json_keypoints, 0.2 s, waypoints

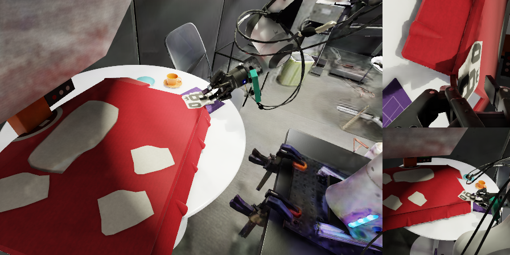R 536 -145 115, 57 67 -48, 32 36 88, 37. Camera 327 446 526, 29 -67 -69, -87 -48 10
{"arm": {"points": [468.6, -225.2, 172.3, 527.5, -154.9, 89.7, 545.5, -134.2, 140.1]}}

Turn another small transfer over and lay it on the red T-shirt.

{"arm": {"points": [471.5, -222.4, 167.4, 530.3, -153.7, 84.1, 548.2, -133.7, 130.5]}}
